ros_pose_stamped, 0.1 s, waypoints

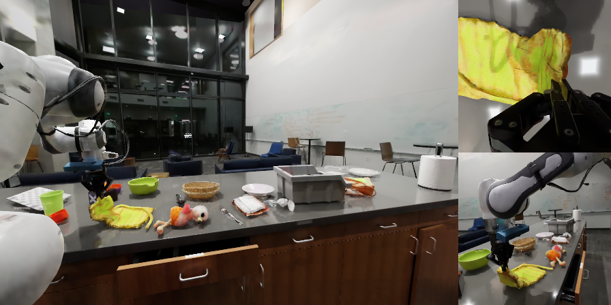R 536 -437 123, -3 -1 -100, 84 55 -3, 9. Camera -337 -14 416, 44 -89 -12, -90 -44 -1
pose: {position: {x: 0.5364, y: -0.4368, z: 0.1233}, orientation: {x: -0.477, y: -0.879, z: 0.012, w: 0.013}}
gripper: {position: 0.0087}

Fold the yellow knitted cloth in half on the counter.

pose: {position: {x: 0.4946, y: -0.4468, z: 0.1477}, orientation: {x: -0.482, y: -0.876, z: -0.006, w: 0.000}}
gripper: {position: 0.0003}
